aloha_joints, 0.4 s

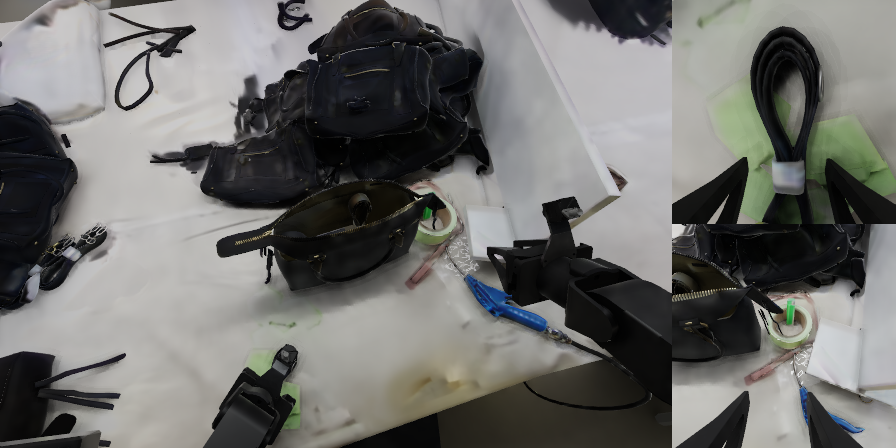R joints -30 63 85 -134 -61 -58 13, 421 -231 248, 72 20 -67, 27 -96 0, 44. L joints -4 -36 -81 106 14 54 -57, 217 163 28, 25 6 -97, -47 -87 -17, 59. Torso joints 0. Base. Camera 218 26 675, 49 2 -87, 3 -100 -1
[-0.062, -0.635, -1.418, 1.844, 0.238, 0.938, -1.002, 0.59, -0.522, 1.101, 1.485, -2.334, -1.068, -1.015, 0.221, 0.44, 0.000, 0.000, 0.000, 0.000]

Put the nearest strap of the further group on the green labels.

[-0.062, -0.696, -1.441, 1.991, 0.099, 0.987, -1.182, 0.60, -0.522, 1.101, 1.485, -2.334, -1.068, -1.015, 0.221, 0.44, 0.000, 0.000, 0.000, 0.000]
